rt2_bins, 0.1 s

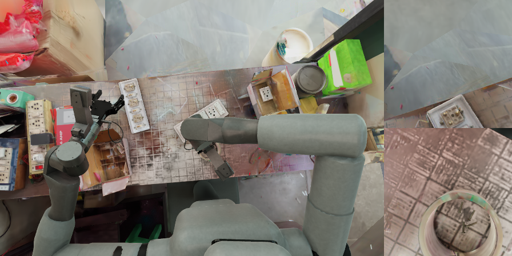R 272 -1 90, -14 -20 -97, -48 87 -11, 3. L 467 330 195, 78 -23 -58, -28 -96 0, 70. Camera 266 72 927, 10 -2 -100, -7 -100 1

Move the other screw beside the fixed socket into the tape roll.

0 128 126 123 126 127 128 254 128 128 128 128 128 128 0
